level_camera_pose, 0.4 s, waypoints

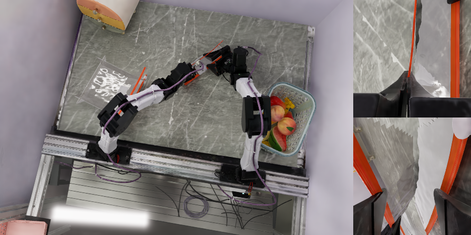R 154 1333 544, -52 55 65, 34 84 -43, 64. L 40 1306 488, 43 58 69, 57 42 -71, 2. Camera 1371, 0 98 20, 100 0 0
R539833386448555565534584457064 L510827372543558569557542429002

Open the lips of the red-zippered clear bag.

R544830377450559563536580452040 L510827372543558569557542429000
